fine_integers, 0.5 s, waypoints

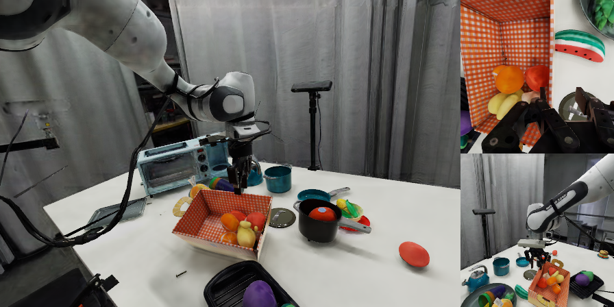R 623 -49 145, -12 7 -99, 95 28 -10, 48. Camera 174 -476 471, 67 67 -31, 66 -73 -15
62340,-4932,14510,-18064,-24005,307,4776

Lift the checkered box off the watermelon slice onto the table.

60671,-4320,12673,-18998,-25339,-130,4027
